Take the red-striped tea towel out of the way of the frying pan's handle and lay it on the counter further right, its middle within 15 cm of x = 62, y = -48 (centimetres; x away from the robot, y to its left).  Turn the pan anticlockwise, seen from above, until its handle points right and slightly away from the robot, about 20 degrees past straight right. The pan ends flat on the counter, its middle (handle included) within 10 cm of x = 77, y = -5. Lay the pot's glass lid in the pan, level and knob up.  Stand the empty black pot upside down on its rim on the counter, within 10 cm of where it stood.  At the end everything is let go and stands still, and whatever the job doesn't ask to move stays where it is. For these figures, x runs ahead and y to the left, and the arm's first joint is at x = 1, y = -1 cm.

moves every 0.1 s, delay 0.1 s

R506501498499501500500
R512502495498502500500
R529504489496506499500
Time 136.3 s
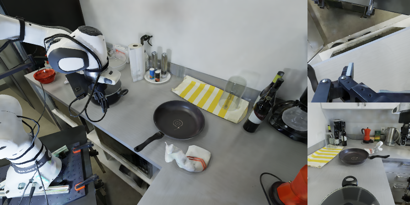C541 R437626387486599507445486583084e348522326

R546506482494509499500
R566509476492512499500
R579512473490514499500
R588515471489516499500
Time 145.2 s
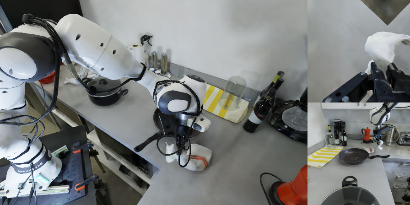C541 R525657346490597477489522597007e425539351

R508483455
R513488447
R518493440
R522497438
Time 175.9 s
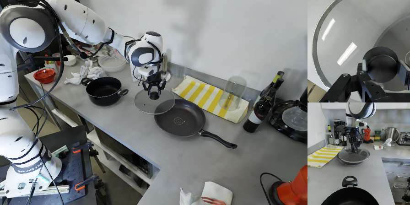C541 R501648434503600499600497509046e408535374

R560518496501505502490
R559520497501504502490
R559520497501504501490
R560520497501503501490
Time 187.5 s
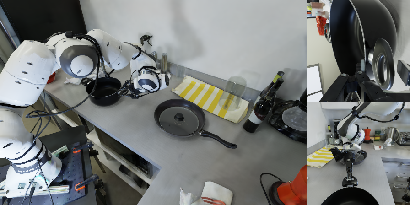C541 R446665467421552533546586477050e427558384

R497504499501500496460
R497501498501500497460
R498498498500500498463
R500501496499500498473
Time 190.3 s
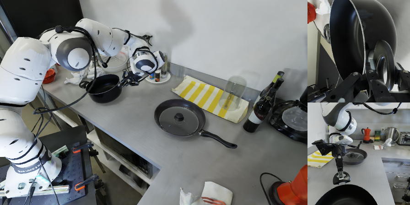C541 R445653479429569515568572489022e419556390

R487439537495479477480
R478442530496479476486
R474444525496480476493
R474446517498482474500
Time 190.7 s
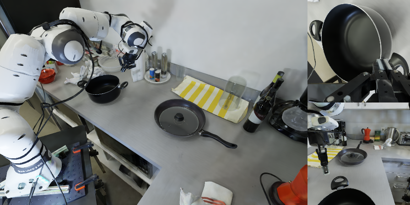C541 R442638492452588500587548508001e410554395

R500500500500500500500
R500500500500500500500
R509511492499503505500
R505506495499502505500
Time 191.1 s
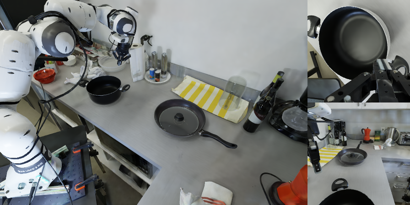C541 R439631496467594497593534517000e403549397

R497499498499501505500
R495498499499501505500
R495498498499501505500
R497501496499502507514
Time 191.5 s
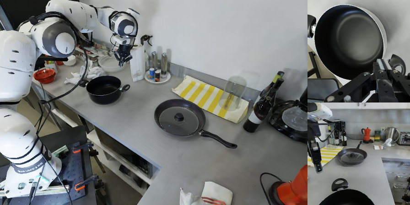C541 R441633496467594497593533516000e404550397

R499504493499503509513
R506512486498505515522
R512519480498507519513
R519527474498510525524
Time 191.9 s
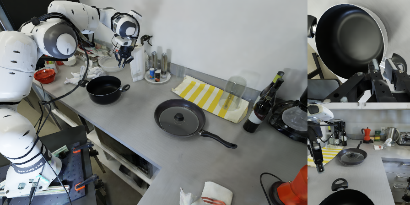C541 R442634494463593497592537513018e406551396

R525531471499512528516
R527533470500512530525
R528533472500513531518
R524531477500512531509
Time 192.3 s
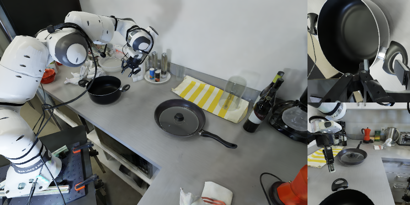C541 R450645484443582502582557502046e416558394

R521530481501512531500
R515526489501511529500
R510523495501510526500
R504514501500508521500
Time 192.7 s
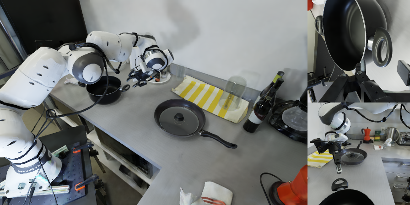C541 R457656476424564510564577492051e428572392

R500507505500506516500
R498497506499504511500
R498491506499502508500
R499487505499501506500
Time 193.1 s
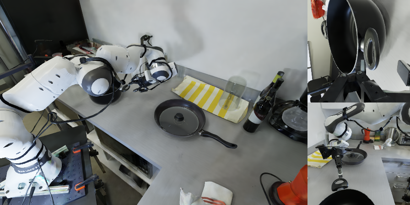C541 R457662476418555515554584490051e433583391

R500486503499501506500
R500488502499501505500
R499490501499502505500
R500493501500502505500
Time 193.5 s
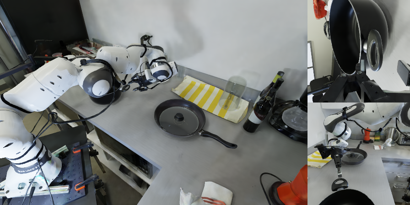C541 R457661476417553515552585489051e434585391

R501495501500501503500
R502496500
R501498501
R500499501
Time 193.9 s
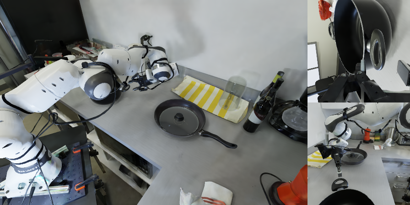C541 R457659476415550516549586488051e434587390

hold
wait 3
R495503501
R492505501
R484510503
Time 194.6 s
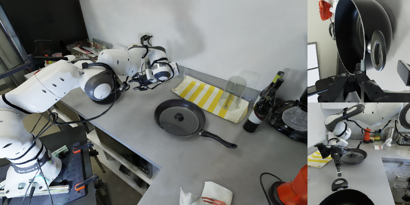C541 R457659477415550516549586489051e434587390

R477514505500499499500
R474517506
R472516505502500497500
R476512503502500497500
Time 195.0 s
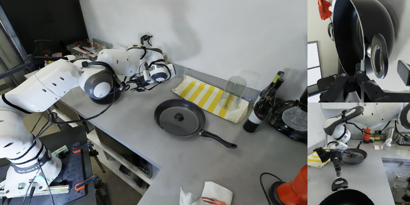C541 R452663479414549514548587488051e433586392

R479508499502500497500
R485504497502500497500
R490502496503500497500
R494500496503500497500
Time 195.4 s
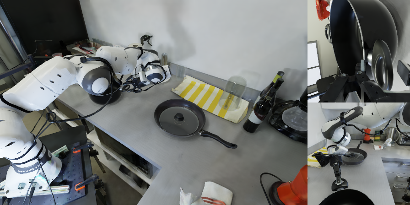C541 R446666480414550513548587487051e431583393

R497500496503501497500
R498499497503501497500
R498500497503500497500
R498499496503500498460
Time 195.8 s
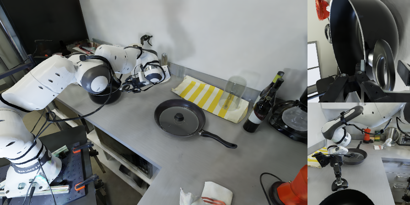C541 R445667480414550514548587487051e431582393

R497500495502500498460
R495502494500500500460
R494505493499500501463
R494506493498500501472
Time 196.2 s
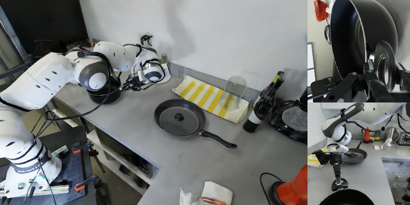C541 R446665481416552516551585490025e430578393

R496506495498499501477
R498506497499499500477
R500505498499499500478
R501505499
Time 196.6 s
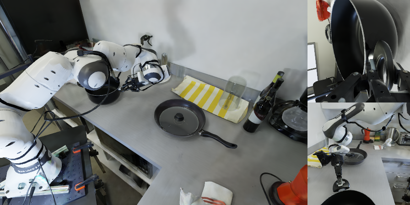C541 R445665480415551516550586490023e430577392

R501504499
R501504499
R501504499
R501504499
R501504499
R501504499
R501504499
R501504499
R501504499
R501504499
R501504499
R502501500499498498490
R502499501499498498490
R502493504499496496490
R503486507499495494490
R501477511498493492490
R500470512498493491490
R498464513497493490490
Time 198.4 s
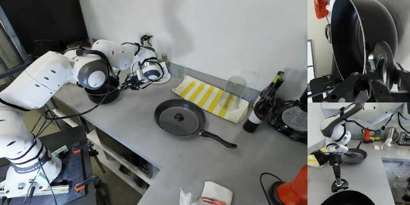C541 R444663482417554513553584492023e428576394

R496460513497493489490
R495461511497494489490
R495462510497495489490
R498468506497496491490
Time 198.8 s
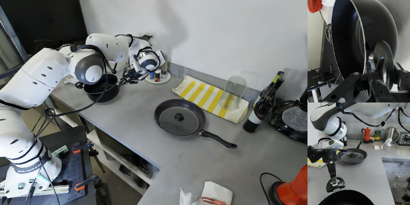C541 R441656486422562506562578496022e424573396

R501473504498498493490
R504480501498500496490
R505484500
R506487499
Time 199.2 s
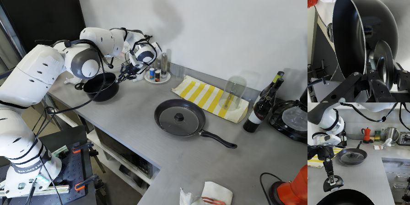C541 R439652488426567502567574499022e421570398

R506487499
R505487499
R505487499
R505488499
R503489500
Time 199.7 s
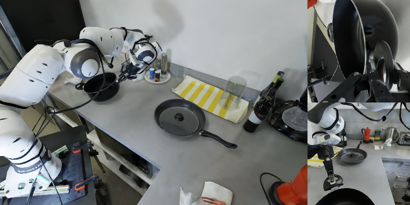C541 R440651488426568502568574497022e421569397

R500492501
R498495501
R498497501
R498499501
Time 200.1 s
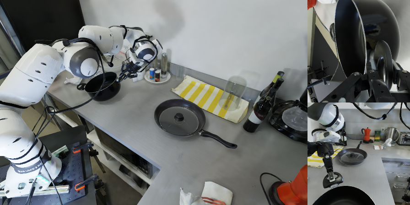C541 R441649487427569502568573496021e421569397

R498499501
R498500501
R498500501
R498500501
R498500501
R499501501
R499501502
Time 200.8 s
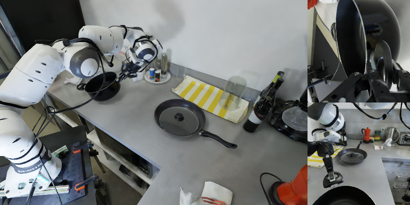C541 R441649487427568502568573496021e421569397

R499501502
R499501502
R499501502
R499501501
R499501501
R499502501
R498498503500499498490
R496494504500498496490
R489485508501496490490
R484476512500494485490
R476466515501490477490
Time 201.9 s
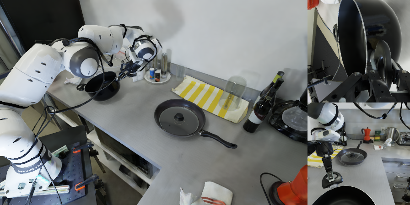C541 R440647488427568502568573497020e421568397

R471458516501489471490
R466455513502487467490
R466455509503487465490
R467457502504486465490
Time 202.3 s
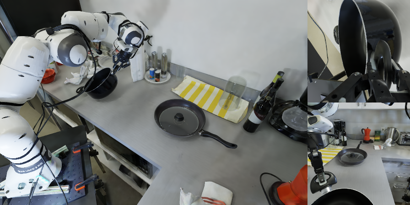C541 R429636496445583495583555508020e409557398

R469458497505486466490
R472458491507486468490
R474456488508485469490
R477453484509484472490
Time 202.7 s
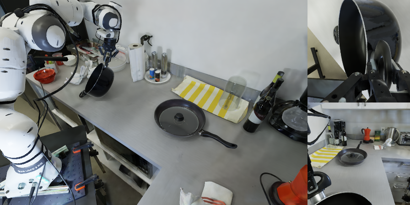C541 R416625500473596493593528523020e394543394

R477450483510482474490
R484451482510479477490
R488453483510475480490
R495457486510470484490
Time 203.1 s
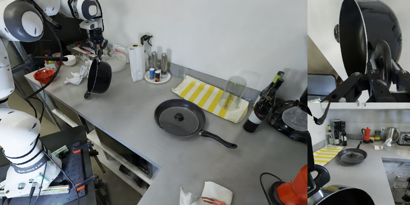C541 R407613499496600497592505540020e383532385

R500460489509466488490
R504464491509463490490
R506467493508461492490
R506472494508460493490
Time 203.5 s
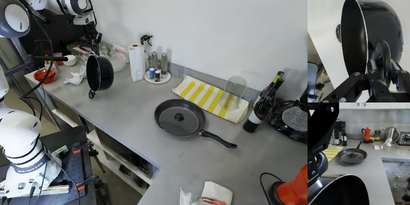C541 R405605497505600504576494565020e380527378

R506475495507459494490
R506479495507459494490
R505481496507459495490
R503482496507459497490
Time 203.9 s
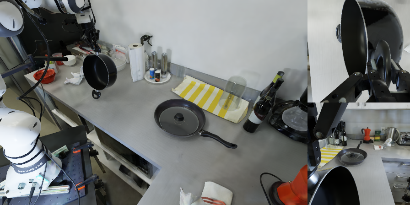C541 R406602497505599509547489588020e379525374

R502483497507459498490
R501482497507459499490
R501482497507459499490
R501482497507459499490
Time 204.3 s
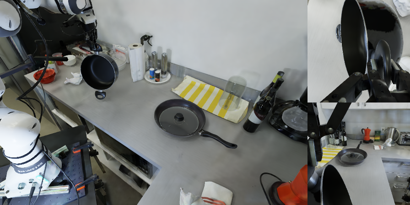C541 R406602496500599513511487599020e380524372

R501482498507459499490
R500481498507459499490
R500481498507459499490
R500481497507462499490
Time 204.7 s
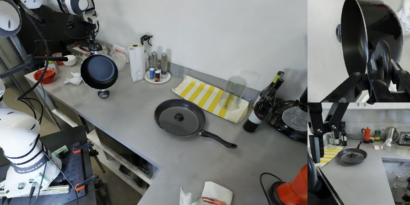C541 R406601496493599515474484595020e380524371

R500481497506465499490
R501481496505473499490
R501481496504479499490
R501481497503486499490
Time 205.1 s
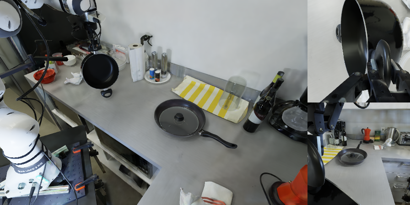C541 R405601495488598515448481583020e381524371

R501481498503490499490
R502481499503493499490
R502481500503495500490
R502481500503496500490
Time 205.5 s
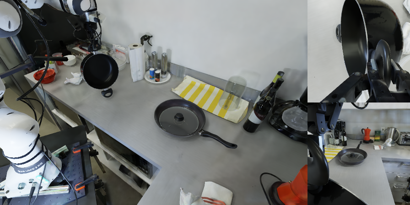C541 R405601495487598515442480579020e381524371

R503482499503496499490
R502483499503497499490
R501488498
R500494498
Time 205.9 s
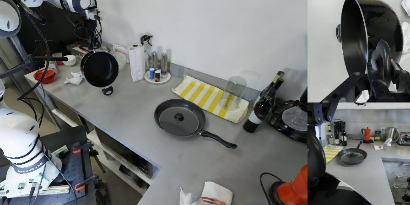C541 R406597495487598517440479577020e381524370

hold
R500503499
R500504500
R500504500
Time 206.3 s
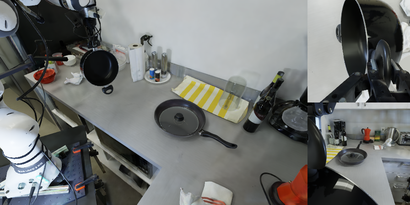C541 R406595495487598517439478576020e381523369

R500504500
R500503501
R500502501
R501501502
